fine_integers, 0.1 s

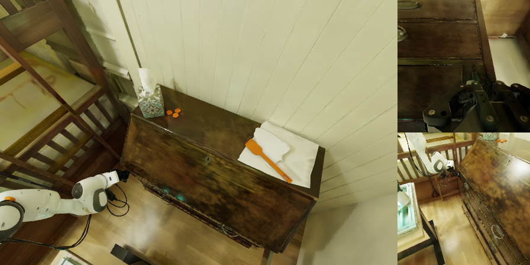R 553 263 -74, 57 -5 -82, 8 100 -1, 18. Camera 425 -304 1021, 47 20 -86, 39 -92 0
55289,26299,-7388,947,25329,-387,1808

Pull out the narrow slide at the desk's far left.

53773,26442,-7485,945,25371,-380,0
